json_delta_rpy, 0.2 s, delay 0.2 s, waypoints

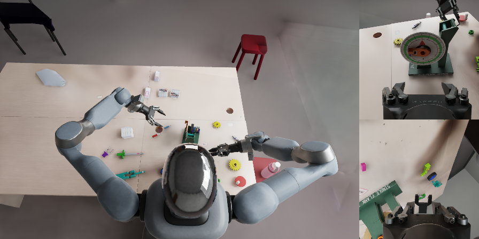R 350 -148 112, -7 93 -36, -80 16 58, 35. L 530 125 168, -6 -71 -70, -98 17 -9, 76. Camera -116 27 1247, 52 0 -85, 2 -100 1

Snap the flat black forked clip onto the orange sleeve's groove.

{"right": {"position": {"x": 41.2, "y": -2.0, "z": 7.5}, "rotation": {"roll": 7.2, "pitch": 10.7, "yaw": -11.1}, "grip": 0.00}, "left": {"position": {"x": 0.8, "y": 0.6, "z": 0.0}, "grip": 0.73}}
